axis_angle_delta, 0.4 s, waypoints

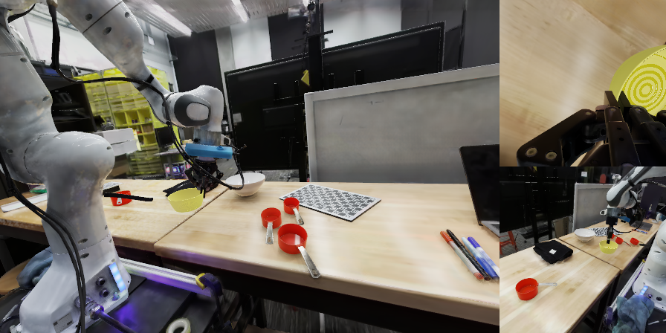R 318 -119 97, -12 21 -97, -49 84 24, 6. Camera -275 -558 339, 90 38 -23, 36 -92 -13

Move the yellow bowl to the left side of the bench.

position: 0.6 15.7 -0.6; rotation: -0.84 0.04 -0.54 0.3; gripper: 0.0
